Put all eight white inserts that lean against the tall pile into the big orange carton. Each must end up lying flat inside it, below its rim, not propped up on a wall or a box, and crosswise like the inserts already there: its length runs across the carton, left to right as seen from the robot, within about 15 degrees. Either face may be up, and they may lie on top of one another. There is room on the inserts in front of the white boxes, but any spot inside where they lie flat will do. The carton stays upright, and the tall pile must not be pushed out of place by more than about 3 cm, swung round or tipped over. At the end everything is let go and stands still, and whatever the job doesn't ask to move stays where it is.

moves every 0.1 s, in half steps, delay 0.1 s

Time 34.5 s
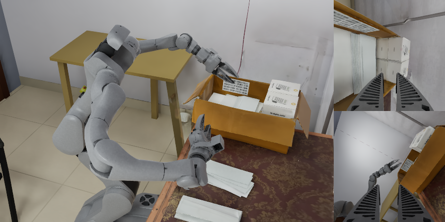C535 R536735572521499598546588491049e441712476 L589752683579549464546413483034e437715728 E500536

done
